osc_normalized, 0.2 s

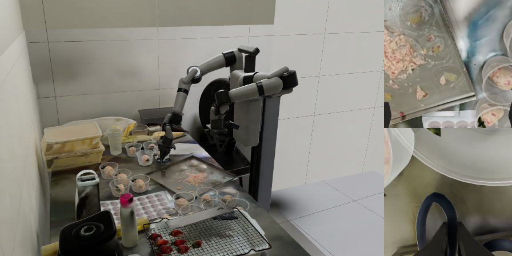R 483 -47 48, 34 -1 -94, -93 13 -34, 7. L 310 289 233, 1 0 -100, 0 100 0, 89. Camera 941 1622 858, -34 -88 -34, -93 36 0

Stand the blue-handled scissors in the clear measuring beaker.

[0.039, -0.036, 0.202, 0.000, 0.000, 0.000, 1.00, 0.000, 0.000, 0.000, 0.000, 0.000, 0.000, -0.98]
